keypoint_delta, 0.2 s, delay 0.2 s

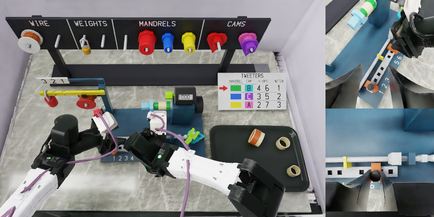R -5 874 314, -1 68 73, 100 -1 3, 18. L -118 781 312, 79 35 50, 53 0 -85, 50. Camera 951, 2 89 46, 100 -3 0

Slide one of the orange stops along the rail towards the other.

R493511500515497503479497503 L500500500497500504502501496
